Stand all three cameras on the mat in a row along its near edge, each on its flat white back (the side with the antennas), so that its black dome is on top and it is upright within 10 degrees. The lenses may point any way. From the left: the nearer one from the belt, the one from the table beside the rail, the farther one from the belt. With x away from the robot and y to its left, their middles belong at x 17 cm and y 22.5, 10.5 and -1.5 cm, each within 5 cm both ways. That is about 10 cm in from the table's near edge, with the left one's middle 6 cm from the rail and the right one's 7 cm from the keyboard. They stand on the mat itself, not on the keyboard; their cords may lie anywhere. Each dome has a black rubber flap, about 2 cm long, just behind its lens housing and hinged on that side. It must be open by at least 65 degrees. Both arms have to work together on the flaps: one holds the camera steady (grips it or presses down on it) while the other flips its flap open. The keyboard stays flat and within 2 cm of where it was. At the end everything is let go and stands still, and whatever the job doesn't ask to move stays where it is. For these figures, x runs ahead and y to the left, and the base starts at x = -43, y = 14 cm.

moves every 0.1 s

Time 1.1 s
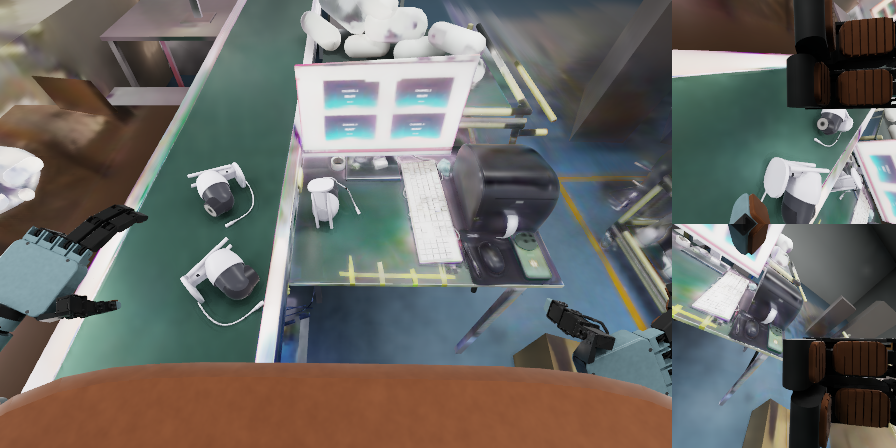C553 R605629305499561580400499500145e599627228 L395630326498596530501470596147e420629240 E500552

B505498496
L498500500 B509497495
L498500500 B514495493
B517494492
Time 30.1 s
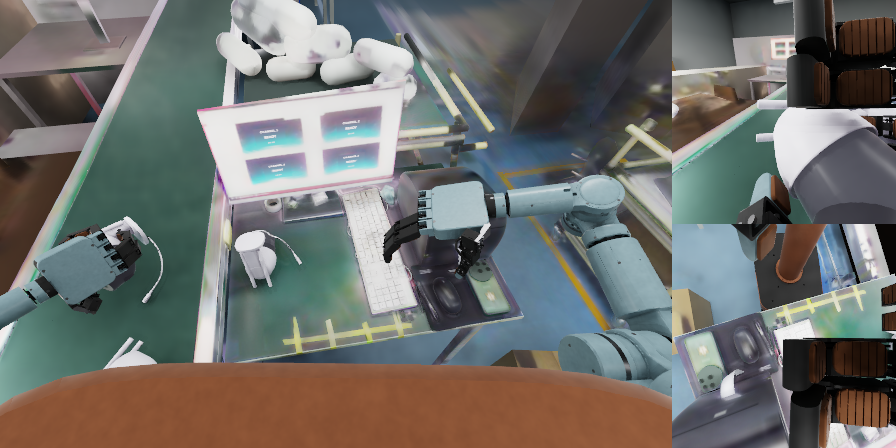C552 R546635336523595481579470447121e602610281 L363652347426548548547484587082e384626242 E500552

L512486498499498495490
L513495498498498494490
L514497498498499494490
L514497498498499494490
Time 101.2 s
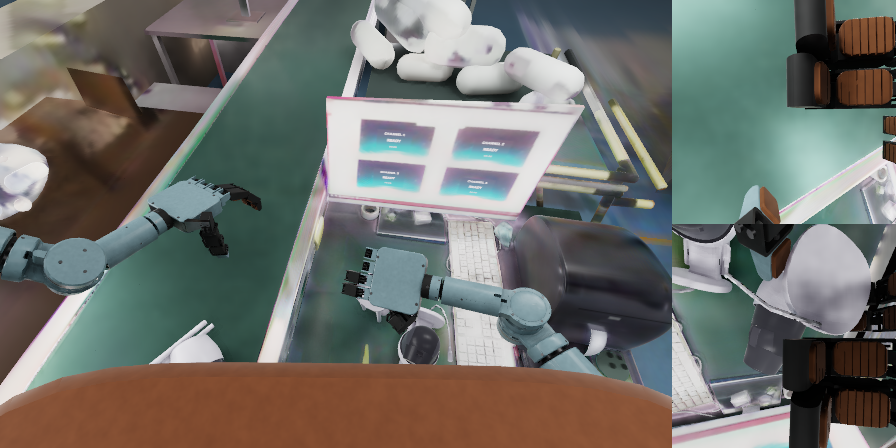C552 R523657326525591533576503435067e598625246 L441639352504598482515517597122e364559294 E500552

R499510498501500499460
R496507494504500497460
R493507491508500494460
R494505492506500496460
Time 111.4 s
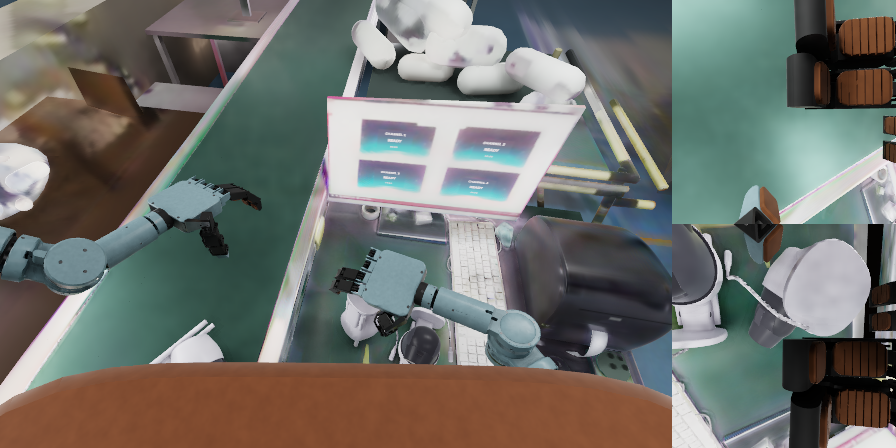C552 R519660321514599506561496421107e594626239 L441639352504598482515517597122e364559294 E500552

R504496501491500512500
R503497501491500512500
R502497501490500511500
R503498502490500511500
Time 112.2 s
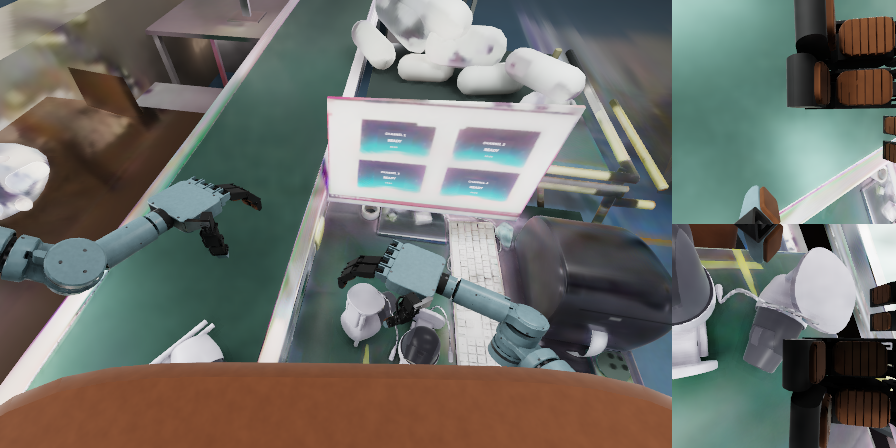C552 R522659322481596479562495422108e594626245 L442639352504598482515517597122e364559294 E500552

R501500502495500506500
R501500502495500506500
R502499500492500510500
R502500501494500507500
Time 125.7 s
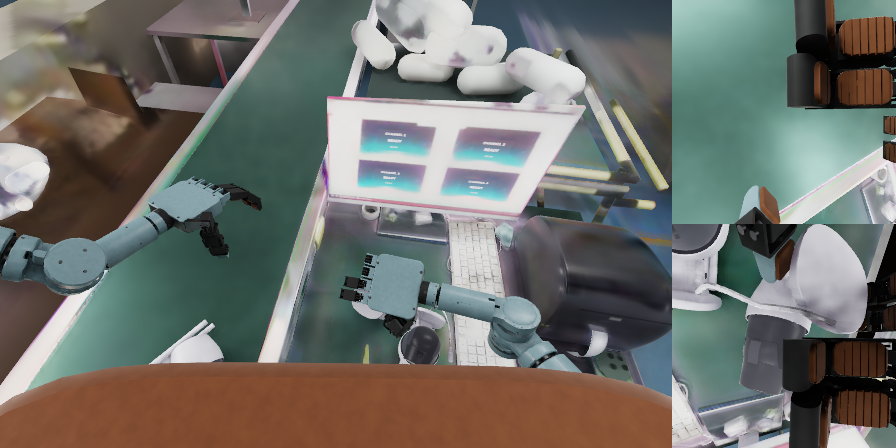C552 R522664324519595526575503434064e595625245 L442639352504598482515517597122e364559294 E500552

R499501498501500499490
R498501498502500498490
R498501498
R499501498502500499490
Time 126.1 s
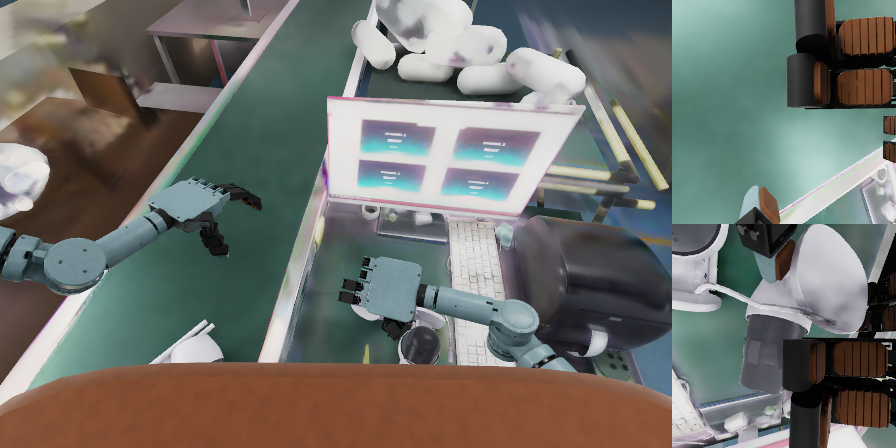C552 R521665324521594528575503434064e595625244 L442639352504598482515517597122e364559294 E500552

R499501498
R499502498501500499490
R499502498502500499490
R499501498502500499490
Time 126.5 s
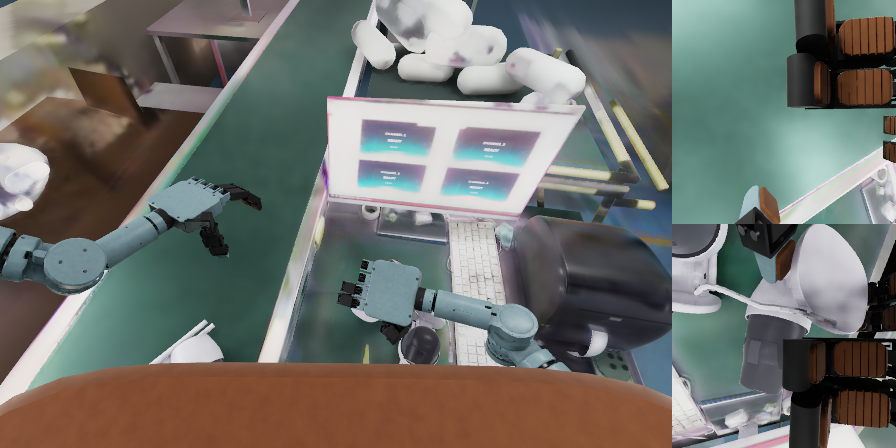C552 R521665323522593531575504434063e595626242 L442639352504598482515517597122e364559294 E500552

R498501497502500499490
R498501498
R499501498501500499490
R499501498502500498490
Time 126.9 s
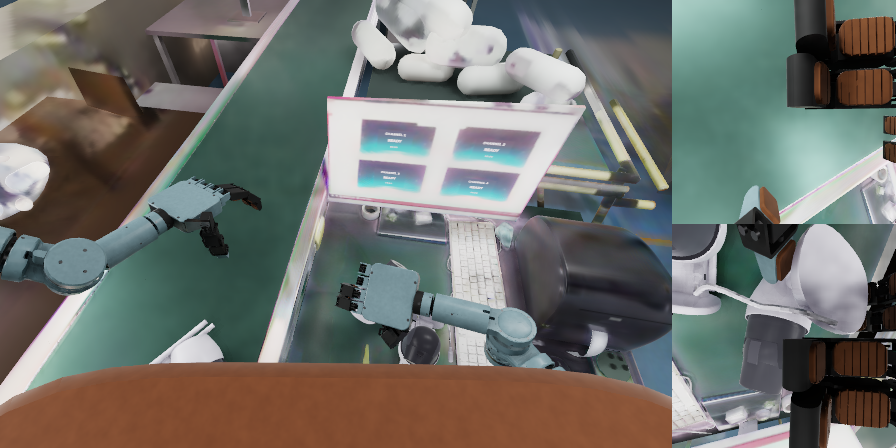C552 R520665322524591533575504434063e594626241 L442639352504598482515517597122e364559294 E500552

R499502498
R498502498501500499490
R498501498502500499490
R499501498
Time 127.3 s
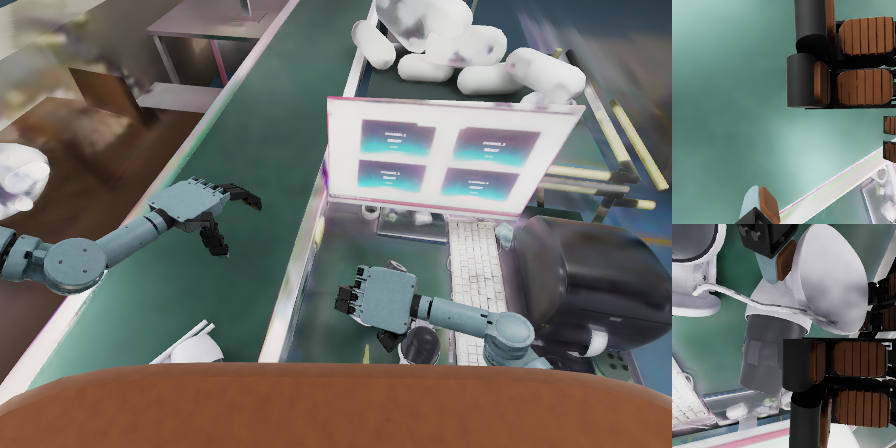C552 R520666321525590535575505435063e594626240 L442639352504598482515517597122e364559294 E500552

R499502498501500499490
R499501499502500498490
hold
hold
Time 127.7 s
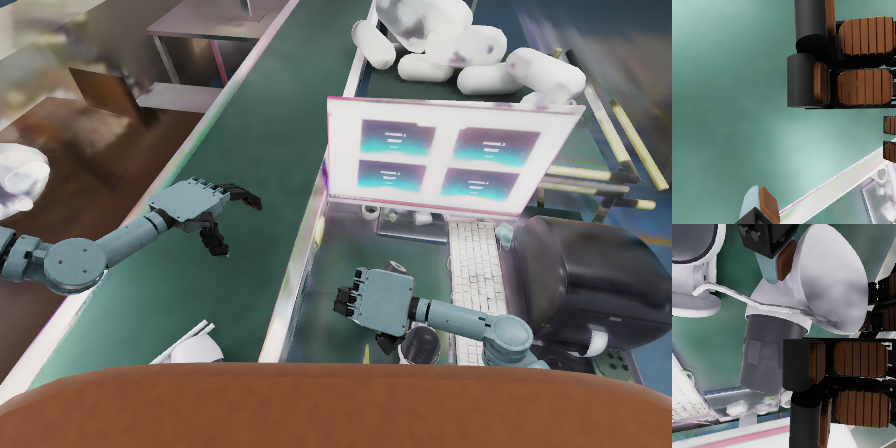C552 R519666321527589537576504435063e593626239 L442639352504598482515517597122e364559294 E500552

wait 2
R500501499
R499501498502500499490
R499502497
R499502497502499499490
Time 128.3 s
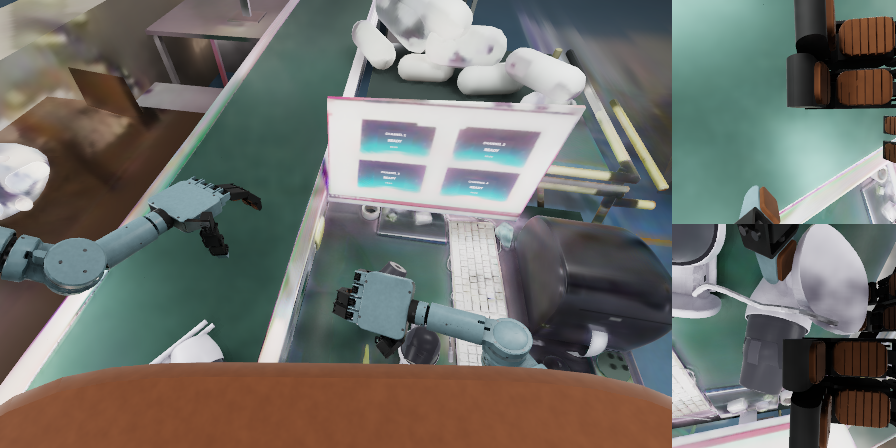C552 R519667320528588539576505435062e593626237 L442639352504598482515517597122e364559294 E500552

R499502498
R499502498501500499490
R499501498502500499490
hold
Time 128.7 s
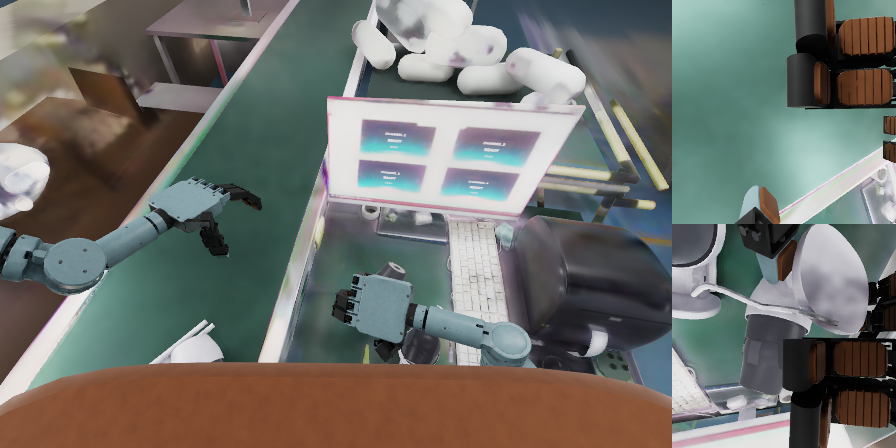C552 R519667320529586541576506436062e593626236 L442639352504598482515517597122e364559294 E500552

R500501498501499499490
R500502498
R499502499502500499490
R499502499502500499490
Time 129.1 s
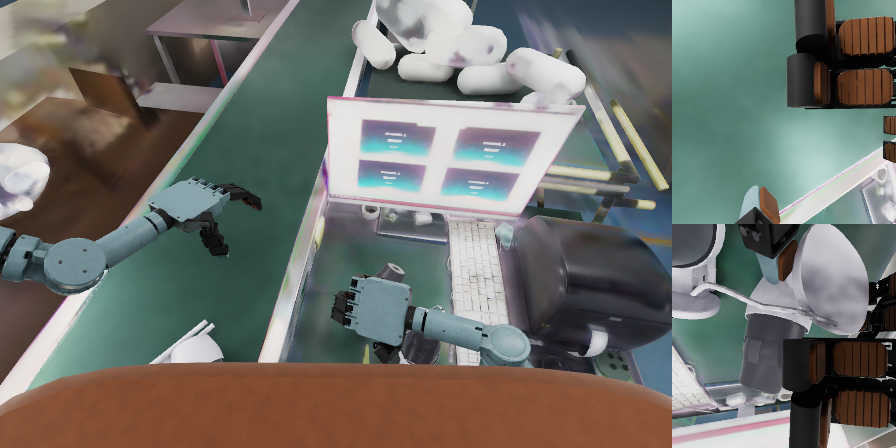C552 R518667319529585544577506436062e592626235 L442639352504598482515517597122e364559294 E500552

R499501498502499499490
R499501498502499499490
R500502498502500499490
R500501498
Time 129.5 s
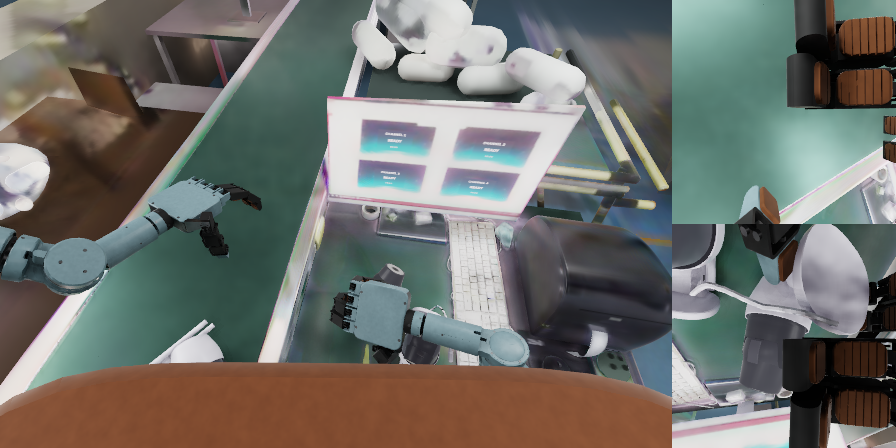C552 R518668318530583546577507437061e592626234 L442639352504598482515517597122e364559294 E500552

R500501498501499499490
R499502499
R499502498502500499490
R499502498502500499490
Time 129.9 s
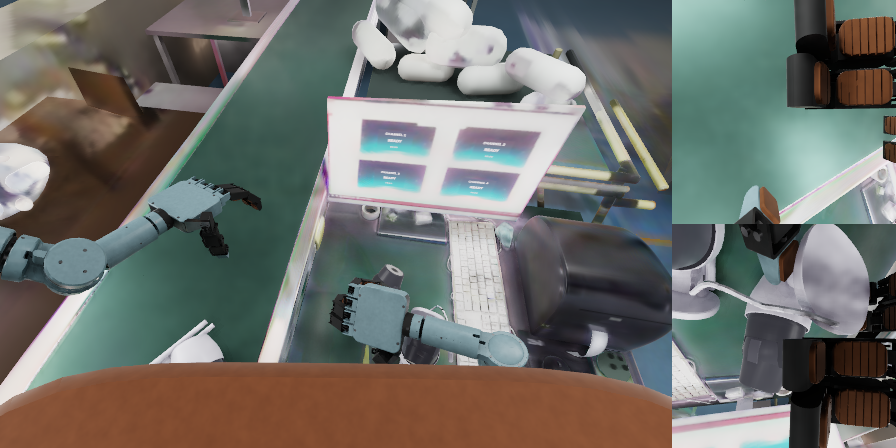C552 R518668318531582549578507438061e592626233 L442639352504598482515517597122e364559294 E500552

R499502498502499499490
R500501498
R500502498502500499490
R499501499
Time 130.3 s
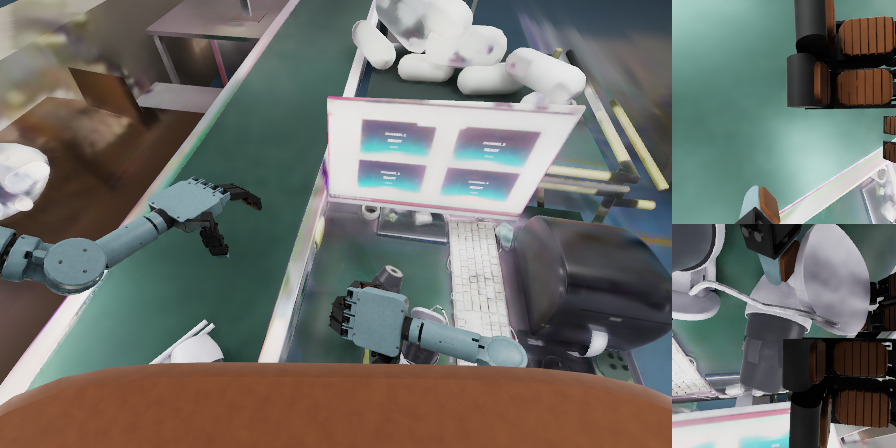C552 R518669317532580551579508439060e592626232 L442639352504598482515517597122e364559294 E500552

R499501498501499499490
R500502498
R500502498502500499490
R500502498502500499490
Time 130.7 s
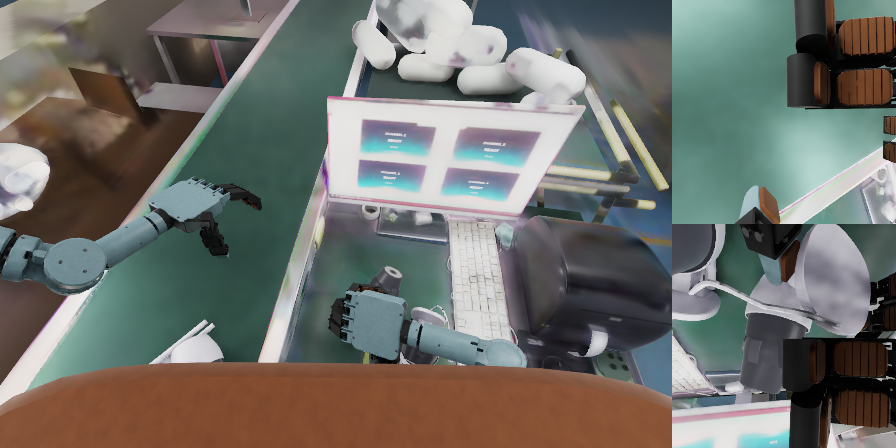C552 R517670316533578553579508440060e591626231 L442639352504598482515517597122e364559294 E500552

R499502498502499499490
R499502498
R499502498502500499490
hold
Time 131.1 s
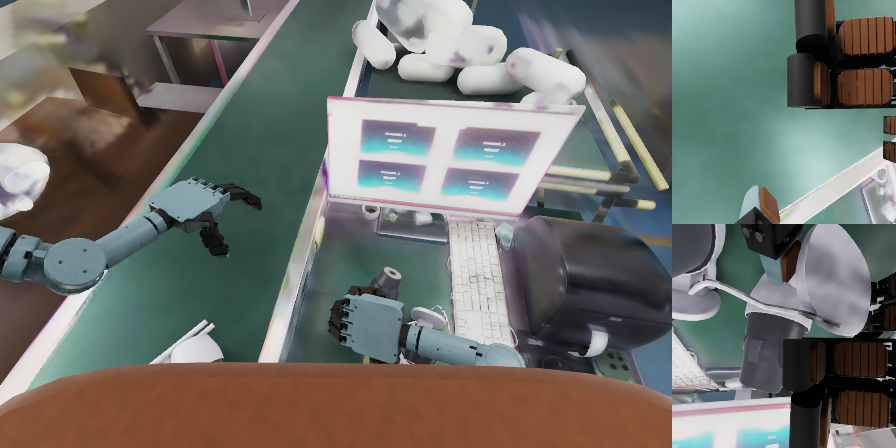C552 R517670316534576556580509440059e591626230 L442639352504598482515517597122e364559294 E500552

R500501498501499499490
R500502498
R500502499502500499490
R500502498
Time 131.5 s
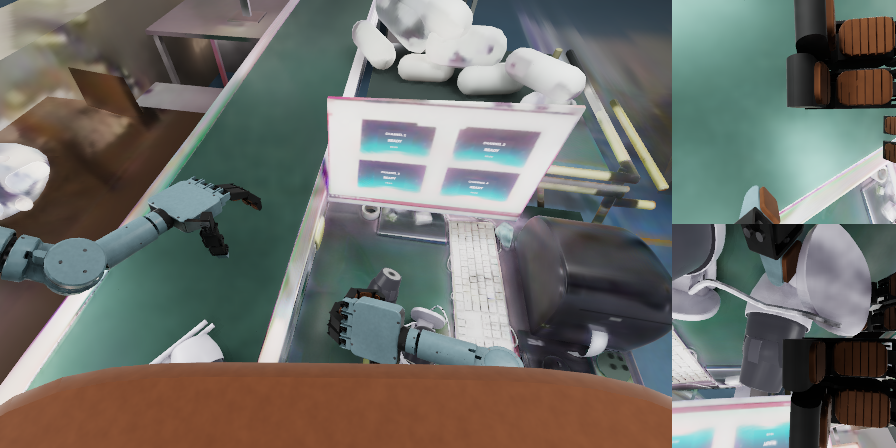C552 R517671315534574558580509441058e591625229 L442639352504598482515517597122e364559294 E500552

R499502498502499499490
R499502498
R500502498502500499490
R500502499
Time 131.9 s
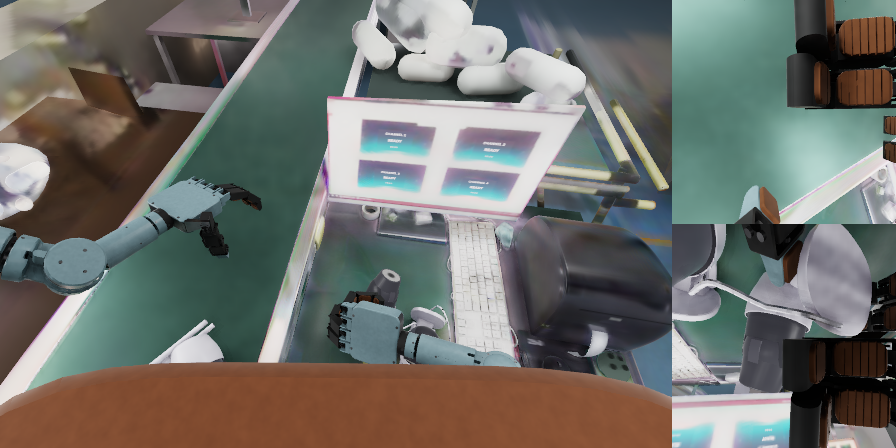C552 R517672314535572560581509442057e591625228 L442639352504598482515517597122e364559294 E500552

R500502498501499499490e505501501
R500502498e505501501
R500502498502499499460
R499502499502500499460
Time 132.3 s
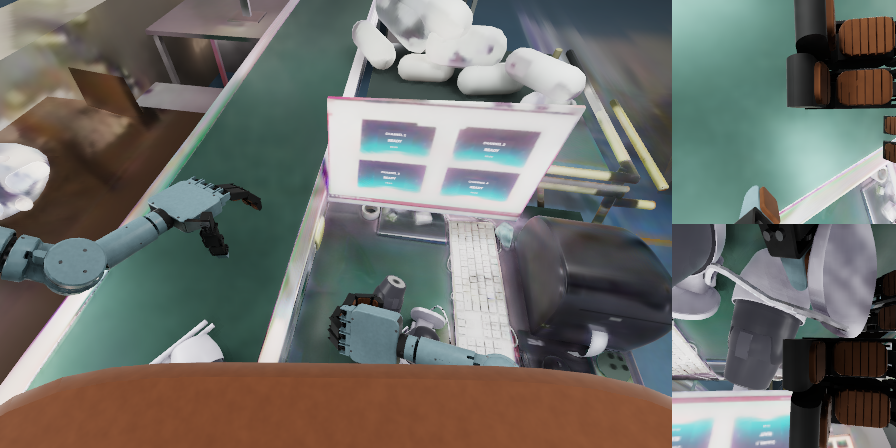C552 R517672314535569563582510443033e591625227 L442639352504598482515517597122e364559294 E500552

R500502498501500499473
R500502498502499499475
R500502498502499499477
R499502499501500499479
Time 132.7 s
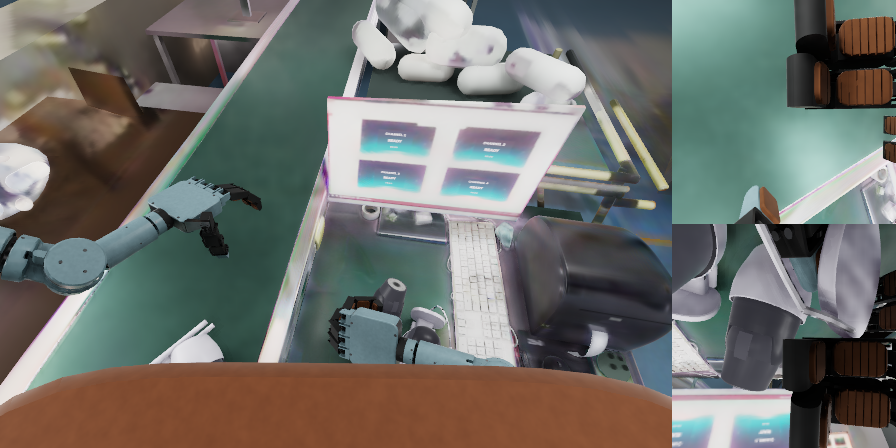C552 R517673313536568564582510444028e591625226 L442639352504598482515517597122e364559294 E500552

R499502499501500499479
R500502498502499499479
R500502498
R500502498502500499489
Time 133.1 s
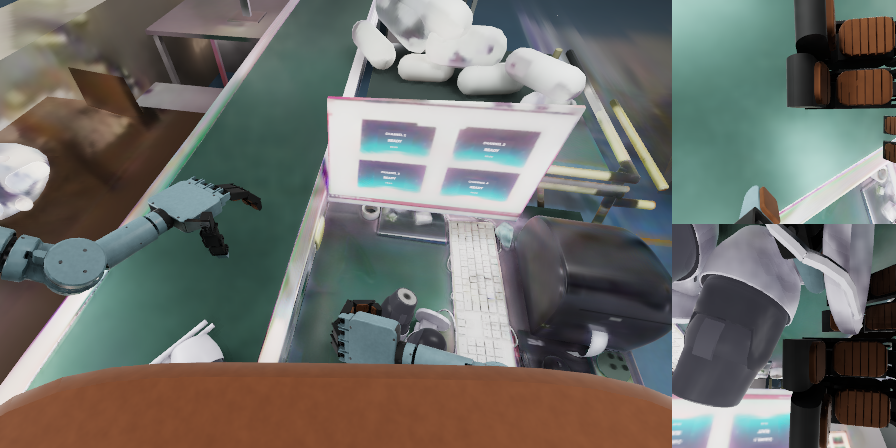C552 R517674312536566566583509445009e591625225 L442639352504598482515517597122e364559294 E500552

R500502499502500499494
R499502498502499500494
R500502498502499499494
R500502498
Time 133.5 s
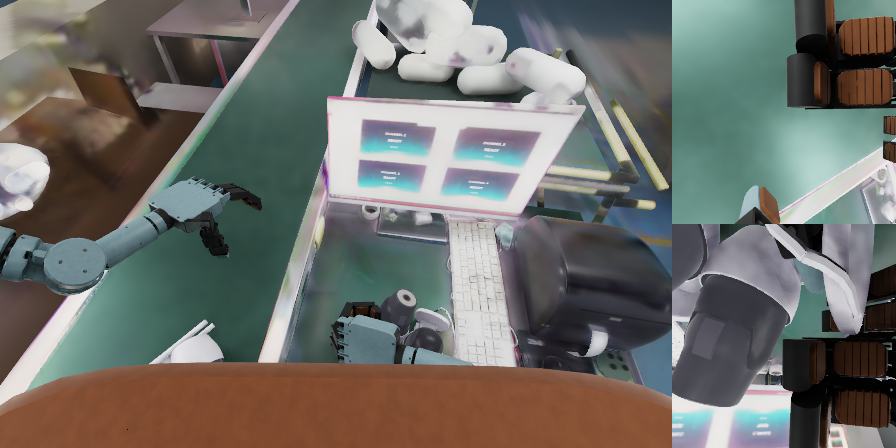C552 R517674312536564568583510446009e590625224 L442639352504598482515517597122e364559294 E500552

R500501499501500499494
R500501499502500499494
R500502498502499499494
R500503498502499499494e507509499
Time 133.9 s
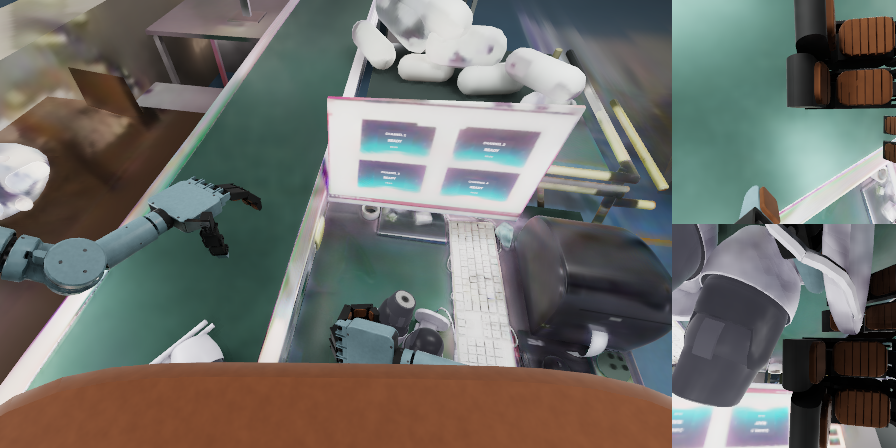C552 R516675311537562570584510447009e590625224 L441639352504598482515517597122e364559294 E500552

R500502499503499500494
R500503499503499499494
R500502499
R499502498503500500494
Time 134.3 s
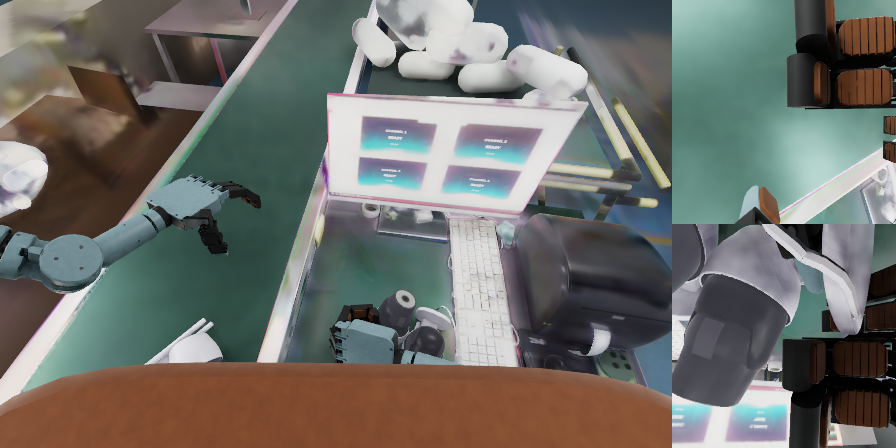C552 R514675310538559571584511446009e588628222 L440640352504598482516517597122e361560296 E500552

R500502498503499500494e507507500
R500504498502499499494e507509500
R501502499503499498494
R500502498503499499494 L500497500
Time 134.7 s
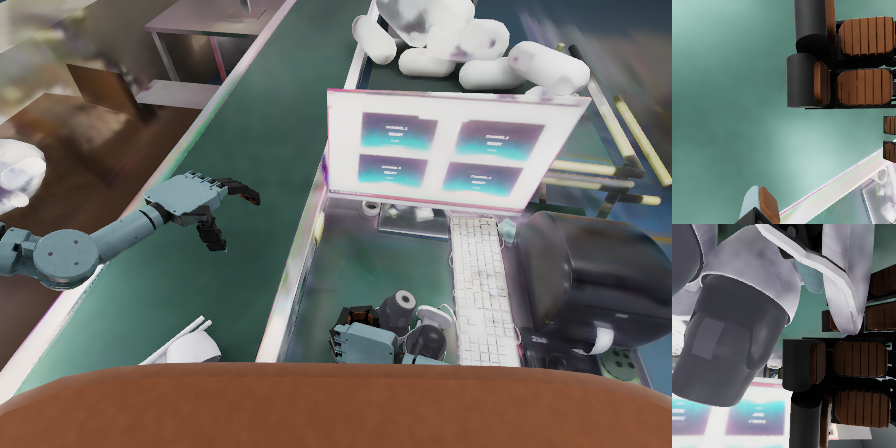C552 R513676311539556573584511447009e590630222 L440640354504598482517517597122e360561299 E500552

R500503498503499500494 L500497500
R500503499e504507500
R500502499502500499494
R500502499503500499494
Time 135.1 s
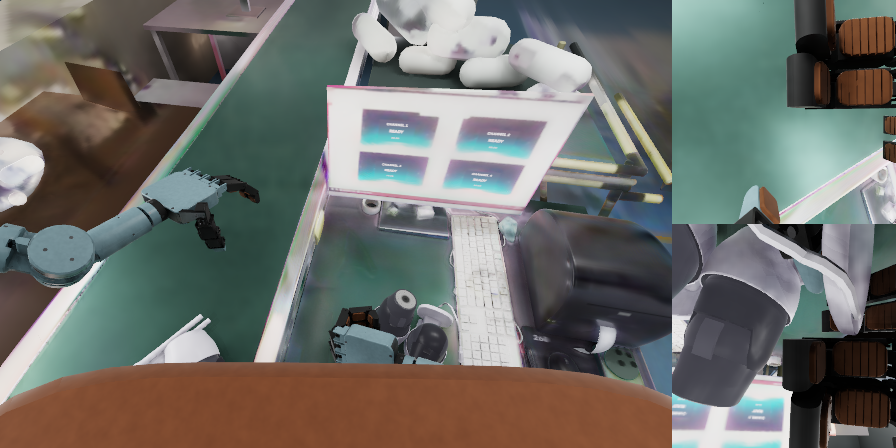C552 R513671311539553575584511448009e591627222 L439634355504598482517517597122e359556299 E500552

R500502499503499500494
R500504499503499499494e508507502
R501503498503499499494
R501502498503499500494
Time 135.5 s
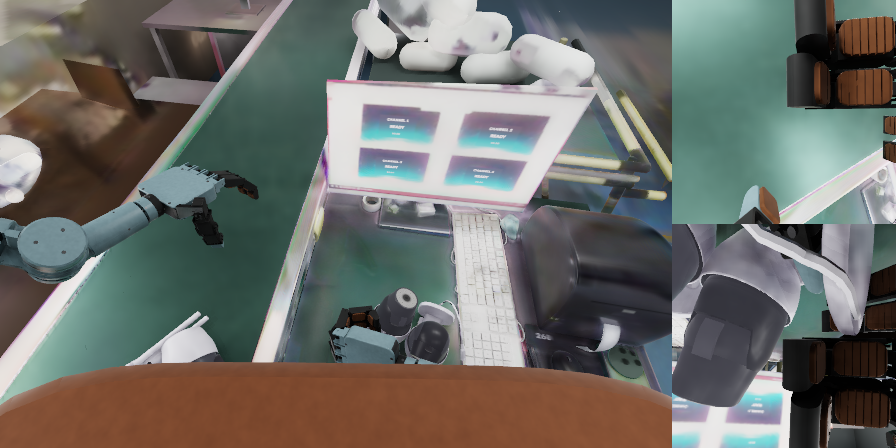C552 R509669308538550578586512451009e592626222 L435631351504598482515517597122e356553293 E500552

R500503499e504506500
R500502499502500499494
R500503499503499499494 L500498500
R500503499503499499494
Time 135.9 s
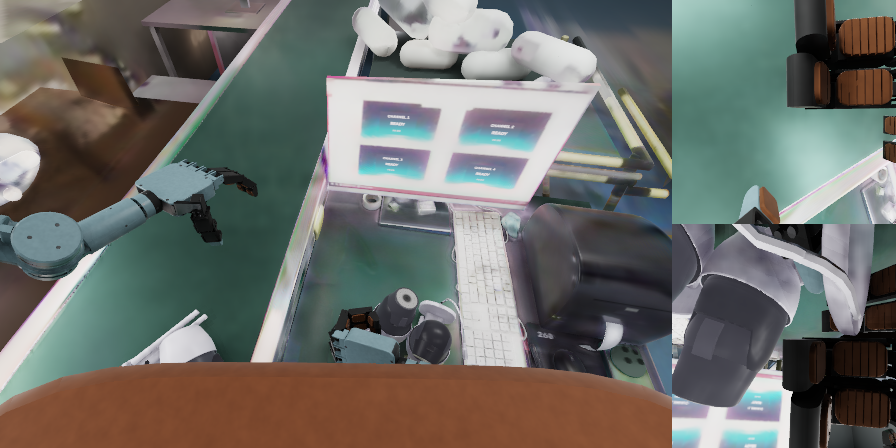C551 R509668310538547579586512451009e593627224 L435629354504598482516517597122e355552297 E500552

R501503499503499499494e506506502
R500502498
R500503499503499499494 L500498500
R500502499 L500498500
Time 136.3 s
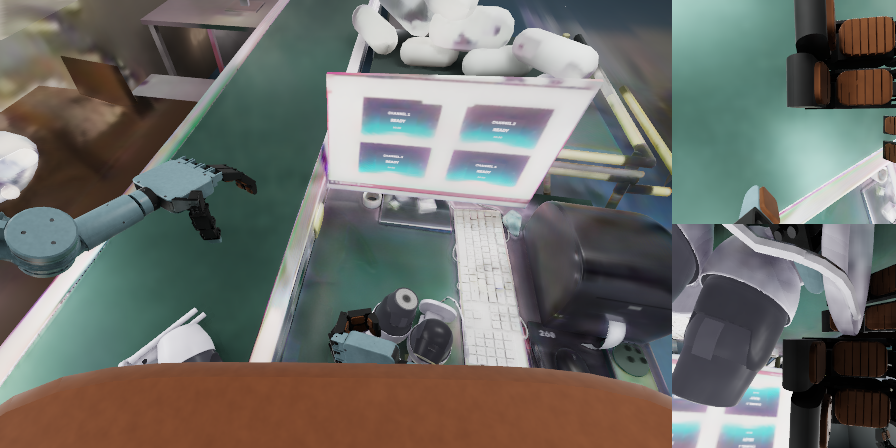C553 R512667309537544582587513453009e598627225 L437628353504598482516517597122e357551294 E500552

R501503499502500500494
R501502499502500499494
R500502499503499499494 L500498500
R500502499503499500494 L500498500
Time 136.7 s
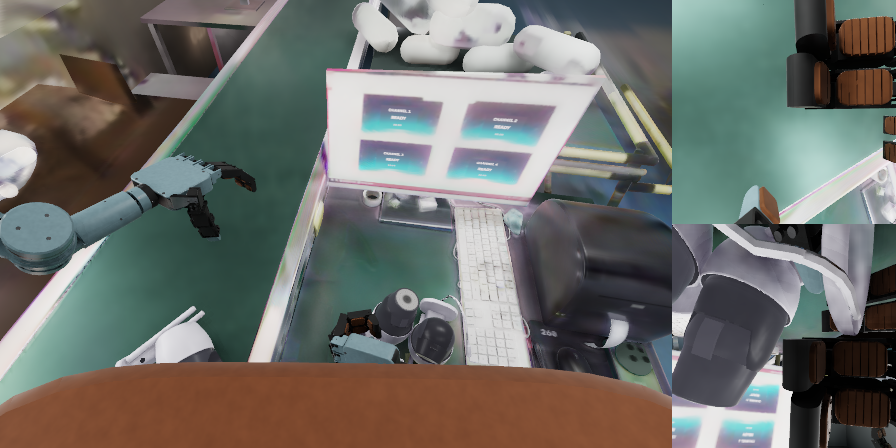C552 R514664309538541583588513454009e602625226 L440624354504598482516517597122e360547295 E500552

R500504499503499499494
R501503499503499499494
L500498500
R500502499502499500494
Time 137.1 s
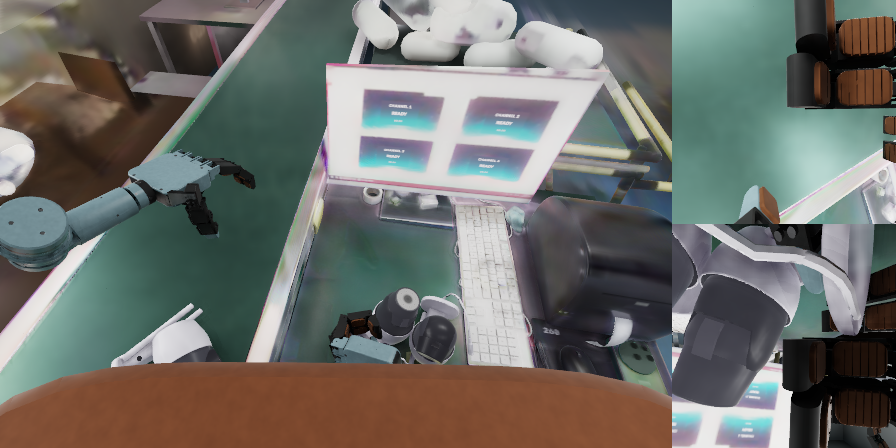C552 R516664309538538584588513455009e605626227 L442623355504598482516517597122e361547296 E500552

R500502499 L500498499
R501503499503499499494 L500498499
R501503499504499499494 L500498500
R500503499
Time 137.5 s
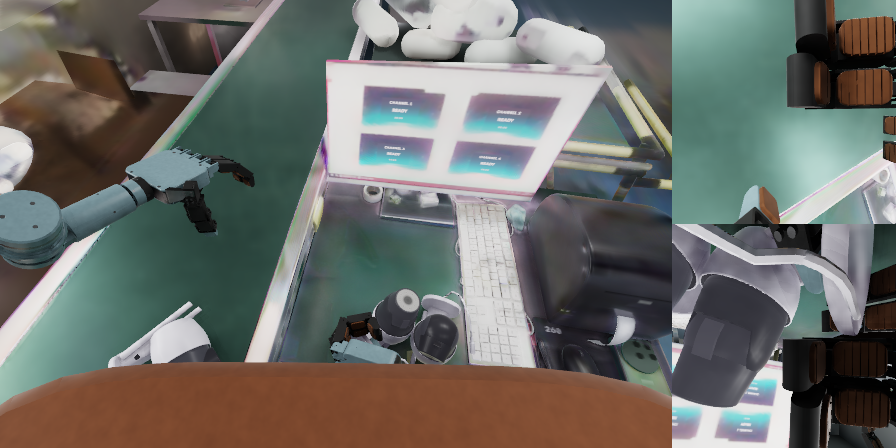C552 R516663309537535586589513456009e608626228 L442621355504598482516517597122e360546295 E500552

R500502499502499500494
Re508506506 L500498500
R501502500e506503506
L500498500
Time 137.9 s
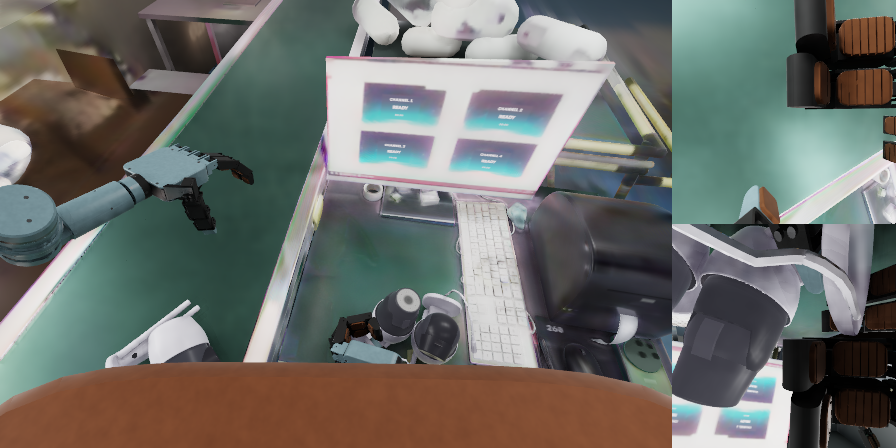C552 R517661309536533587590514458009e611625231 L442619355504598483515517597122e360546294 E500552

L500497500
L500498500
hold
hold
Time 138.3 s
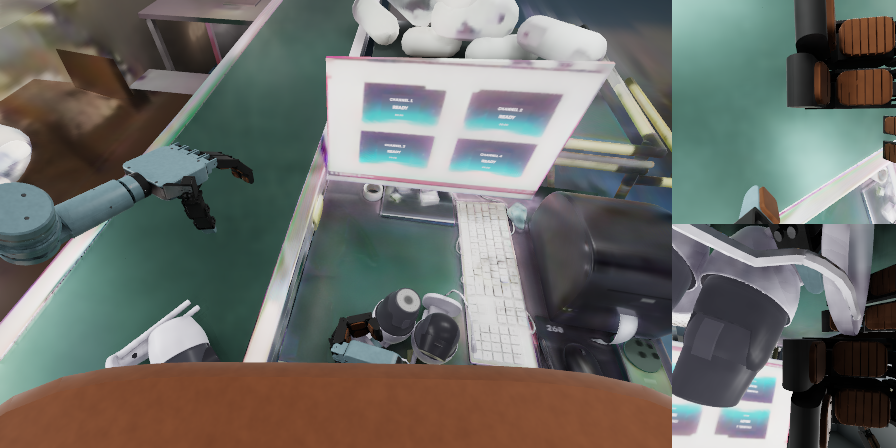C552 R517661309536533587590514458009e611625231 L442619355504598482515517597122e360545294 E500552

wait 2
R499501501501500499494
R499501502
R499500502500499499494
R499500502500499498494e509499520
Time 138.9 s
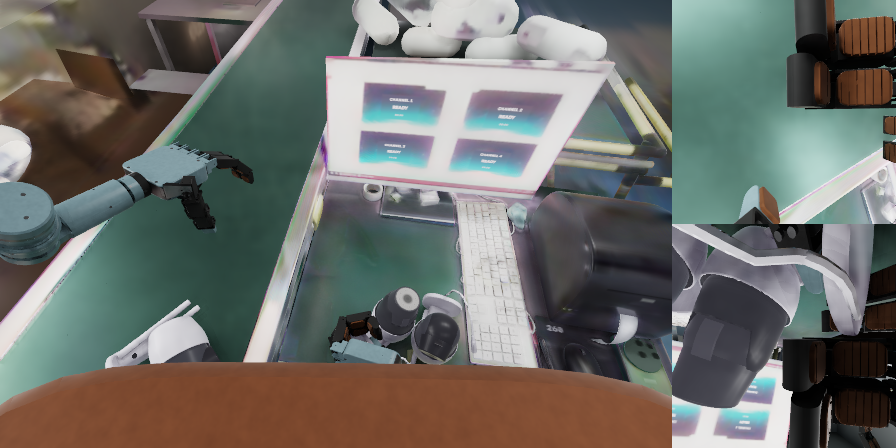C552 R517661310536534587590513458009e612625234 L442619355504598482515517597122e360545294 E500552

R499500503e509498521
R500500503
R499501502501499499495
R499501502
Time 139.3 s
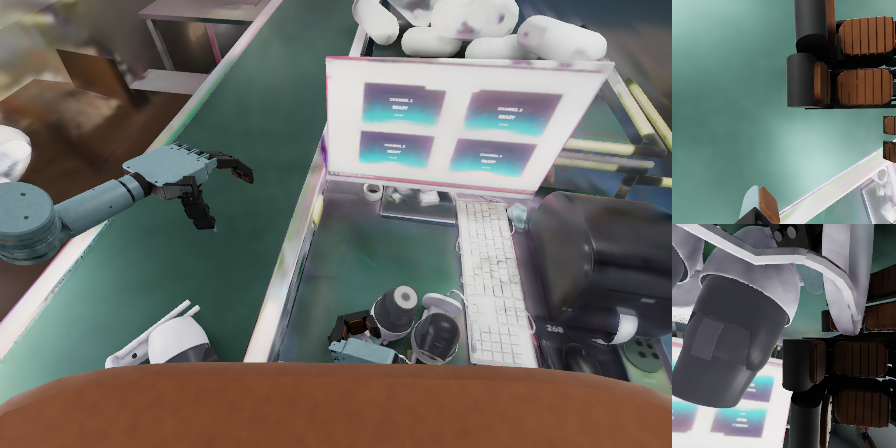C552 R517661311536532588591512459009e614625239 L442619355504598482515517597122e360545294 E500552

R499501503500500498495e501499510
R499501502e501500510
R499499504502499498495
R499500502
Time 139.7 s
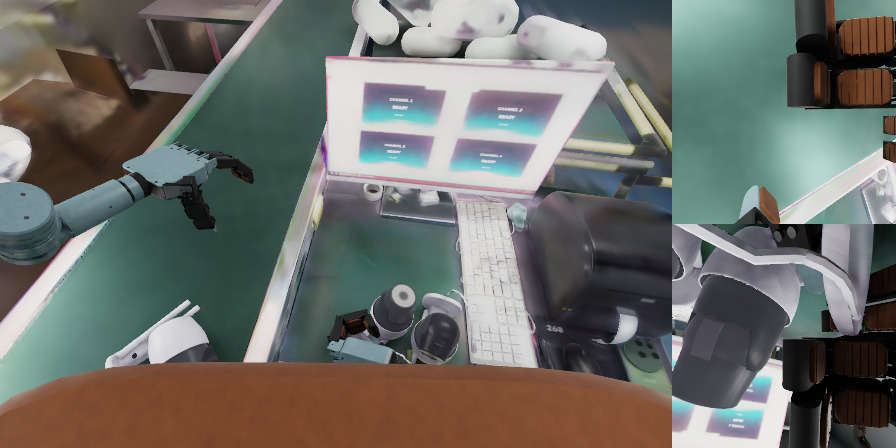C552 R517662311536531588591509460009e614625241 L442619355504598482515517597122e360545294 E500552

R500501502
R499501502501499499495
R499502502
R499502502
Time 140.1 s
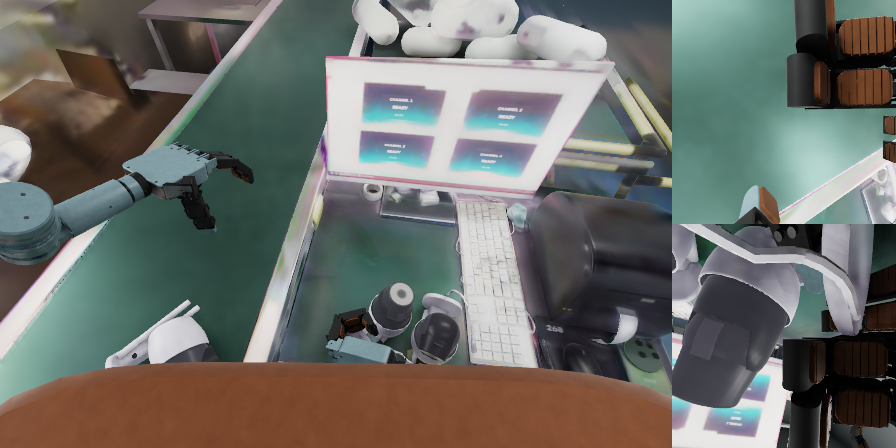C552 R516662312535530589592509461009e614625242 L442619355504598482515517597122e360545294 E500552

R500502502500500499495
R500501502e496502497
R499500502500499499495
R499502502
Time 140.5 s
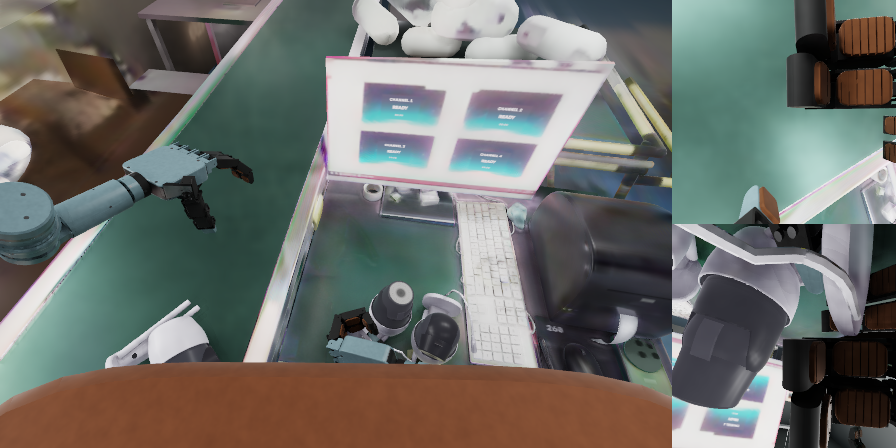C552 R516662313535529589592507462009e613625242 L442619355504598482515517597122e360545294 E500552

R499502503501500499495
R499502502501500498495
R499501502
hold
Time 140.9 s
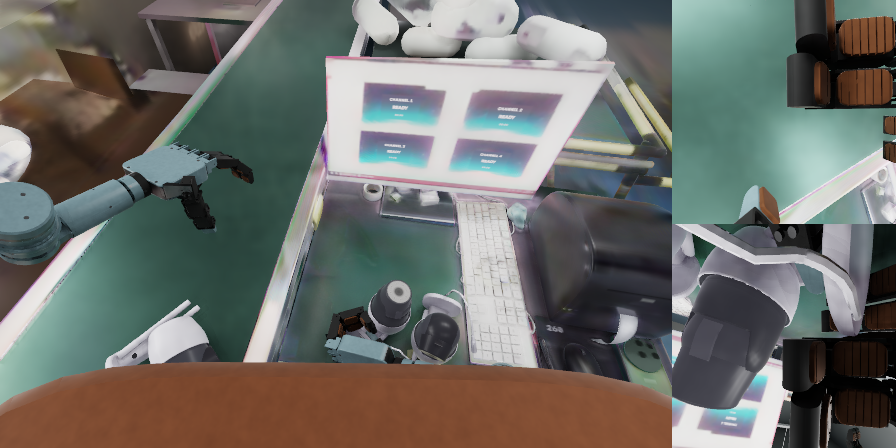C552 R516663314535528589592506462008e612625242 L442618355504598482515517597122e360545294 E500552

hold
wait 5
L505500499500502500500e501501501
L517499496501506499500e505502505
L533498492501511497500e512504510
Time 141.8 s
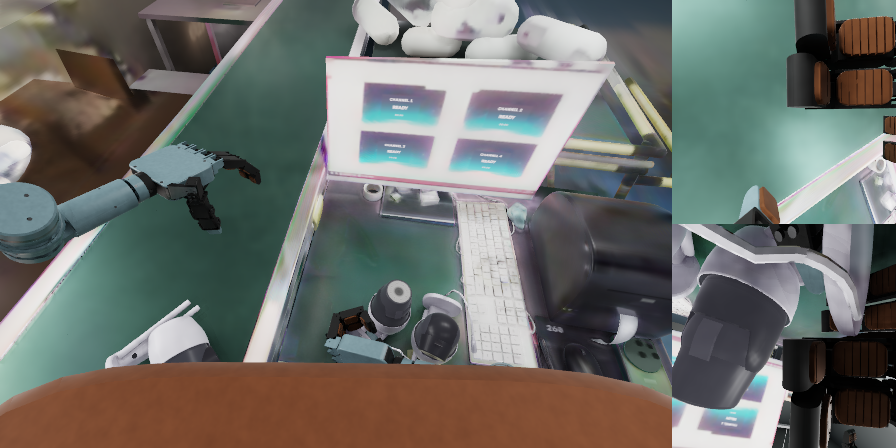C552 R516663314535528589592506462008e612625243 L448618354504598483522516596122e362546296 E500552

L548498485501517496500e517505514
L558499477502521497500e522507516
L562501469501524498500e527508518
L564503460500527498500e530509518
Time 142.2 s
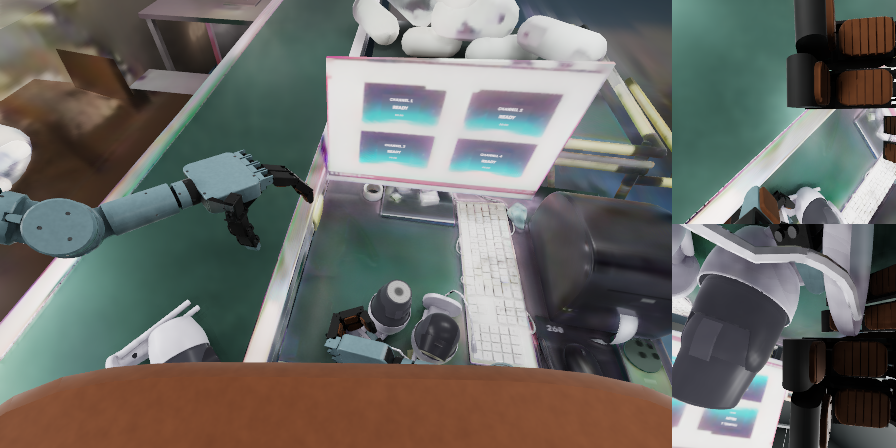C552 R516663314535528589592506462008e612625243 L473617342504598482553513584123e372549302 E500552

L562505454500528500500e533509517
L556508449500528502500e535509516
L549510448500527503500e536508514
L540513450501525505500e535508511
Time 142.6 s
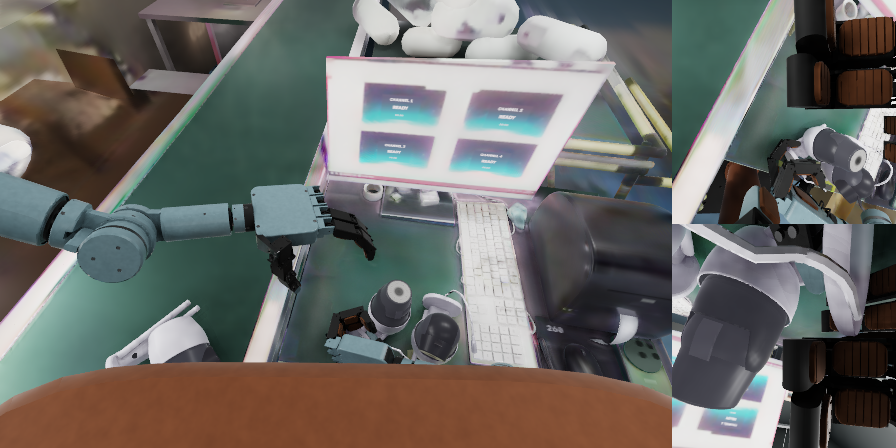C552 R516663314535528589592506462008e612625243 L495620320493598482582516555123e386552308 E500552

L532513454502522506500e533507509
L525512461502518506500e529505506
L519511469502515505500e525504504
L513508477502511504500e518504503
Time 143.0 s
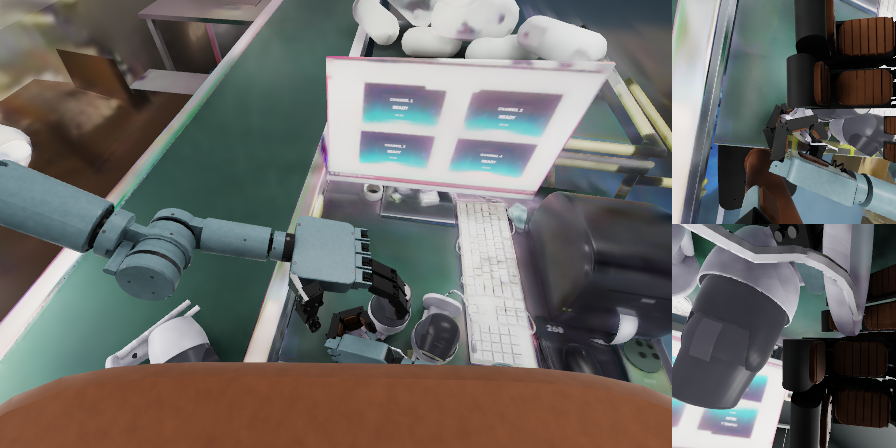C552 R516663314535528589592506462008e612625243 L505625304481597487592522533123e397554311 E500552

L507505487502506503500e510502501
L503501496e504501500
hold
hold
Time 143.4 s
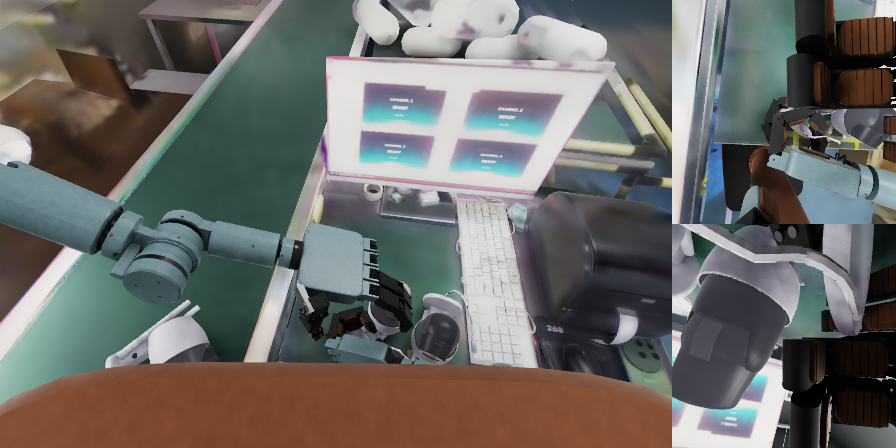C552 R516663314535528589592506462008e612625243 L506626302479597489593523530123e399555311 E500552

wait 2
L500507500
L500513500
L500515499e495523499
L500509500e494520499
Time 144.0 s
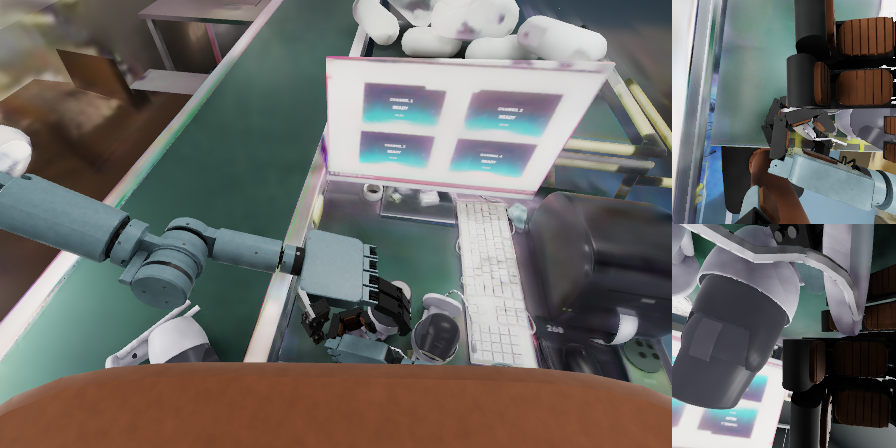C552 R516663314535528589592506462008e612625243 L506630302479597490593523530123e399559311 E500552

L501508500
L501512501
L500513501499500499500
L499507506
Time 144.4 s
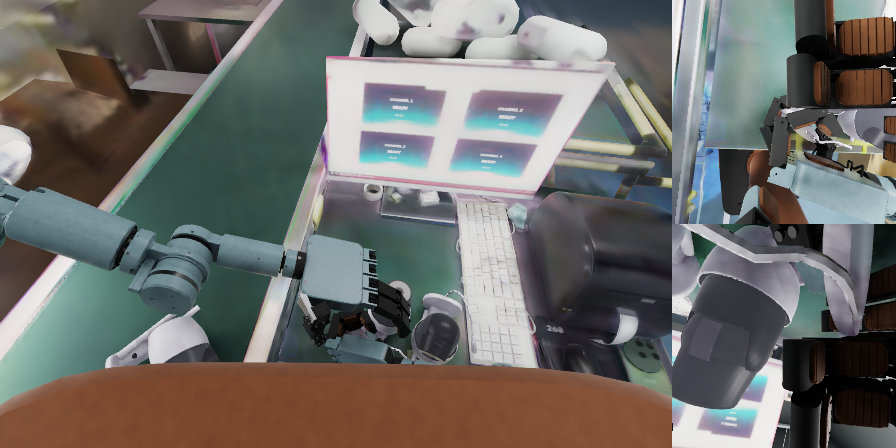C552 R516663314535528589592506462008e612625243 L506634303480597488593523530123e399564310 E500552

L498502512
L497499515
L497498515
L498499509e498500500
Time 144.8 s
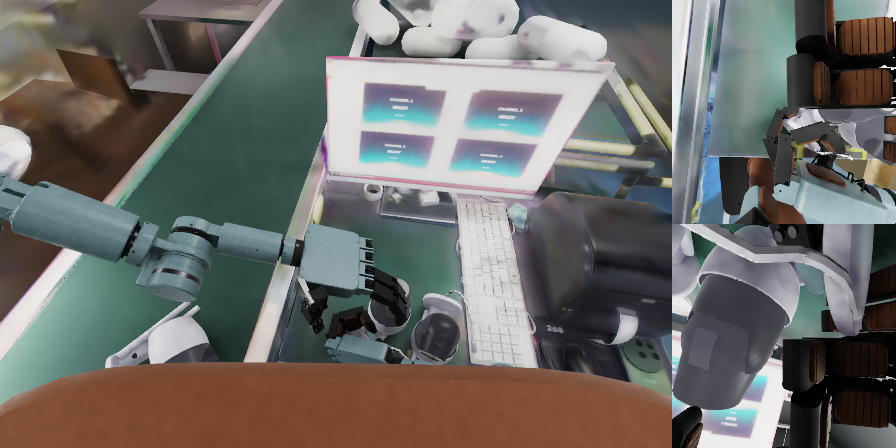C552 R516663314535528589592506462008e612625243 L506633308481597487593522530123e400562311 E500552

L499499509e498502500
L499498512
L498500510
L498501510
